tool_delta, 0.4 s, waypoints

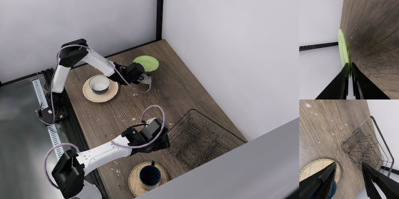R 48 1047 582, 39 80 46, 89 -45 4, 55. L -52 1149 1096, 37 47 80, -19 88 -44, 6. Camera 1232, 0 79 61, 100 0 0

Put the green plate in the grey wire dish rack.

R617500458462543435501 L552490437484554526494
